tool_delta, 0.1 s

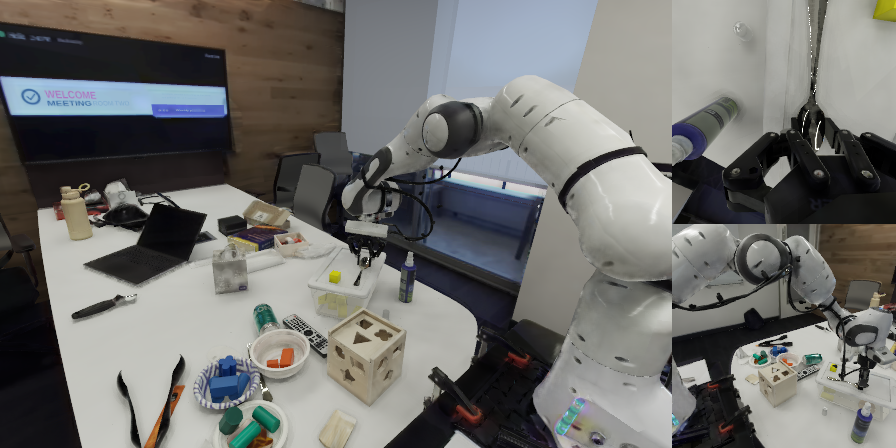R 117 532 1046, -1 100 0, -97 -1 26, 37. Camera 669, 1 35 94, 100 -3 0

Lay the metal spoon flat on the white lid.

R504502498502500501463
